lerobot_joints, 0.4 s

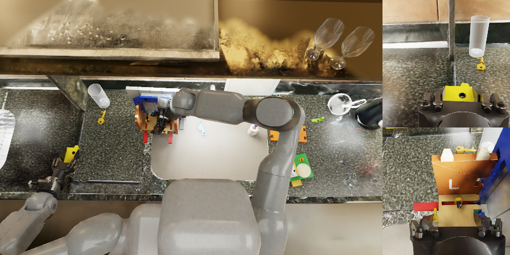R joints 50 79 -100 90 95 -24 -21, 455 161 103, 1 50 -86, 100 -3 -1, 79. L joints 0 26 84 -112 -77 -22 0, 334 517 73, 88 -3 -48, -3 -100 1, 55. Camera 50 -5 1217, 33 -1 -94, 1 -100 1
{"right_j1.pos": 49.7, "right_j2.pos": 78.8, "right_j3.pos": -99.6, "right_j4.pos": 89.7, "right_j5.pos": 94.7, "right_j6.pos": -24.4, "right_j7.pos": -21.2, "right_grip.pos": 89, "left_j1.pos": 0.1, "left_j2.pos": 25.6, "left_j3.pos": 83.8, "left_j4.pos": -112.3, "left_j5.pos": -76.8, "left_j6.pos": -22.3, "left_j7.pos": 0.2, "left_grip.pos": 61}

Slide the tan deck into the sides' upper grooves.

{"right_j1.pos": 49.6, "right_j2.pos": 78.8, "right_j3.pos": -99.6, "right_j4.pos": 89.4, "right_j5.pos": 94.6, "right_j6.pos": -24.4, "right_j7.pos": -21.4, "right_grip.pos": 100, "left_j1.pos": 0.1, "left_j2.pos": 25.6, "left_j3.pos": 83.8, "left_j4.pos": -112.3, "left_j5.pos": -76.8, "left_j6.pos": -22.3, "left_j7.pos": 0.2, "left_grip.pos": 47}
